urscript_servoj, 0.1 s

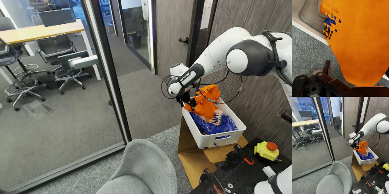R joints -7 46 2 -97 -16 127 -97, 591 -87 182, -27 -17 -95, -93 -20 30, 85. Camera 83 463 933, 69 -31 -65, -48 -87 -8
servoj([-0.1143, 0.7998, 0.0335, -1.6920, -0.2716, 2.2146, -1.7014])
rq_move(2)

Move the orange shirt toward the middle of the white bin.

servoj([-0.1129, 0.7927, 0.0329, -1.6992, -0.2731, 2.2116, -1.6990])
rq_move(0)
